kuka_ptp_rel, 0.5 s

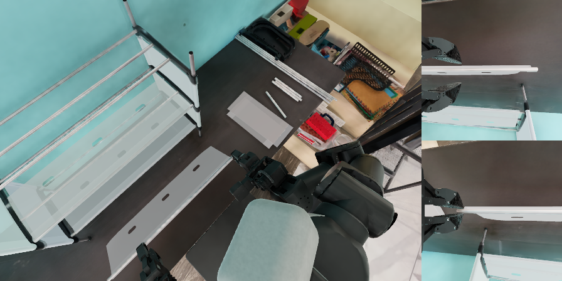R joints 7 -50 52 -149 104 68 86, 307 -228 133, 60 -9 -80, 80 -1 60, 9. L joints 43 43 -13 -159 99 -44 59, 302 242 153, 67 -3 -74, 74 -2 67, 40. Camera 206 16 996, 24 -25 -94, -72 -69 0

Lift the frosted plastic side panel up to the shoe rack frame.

R: PTP_REL {A1 1.66, A2 0.58, A3 -1.43, A4 -0.20, A5 -0.37, A6 -0.98, A7 -1.39}
R: GRIP(0.0)
L: PTP_REL {A1 -0.10, A2 -1.19, A3 0.06, A4 0.24, A5 -0.70, A6 1.19, A7 0.20}
L: GRIP(39.0)
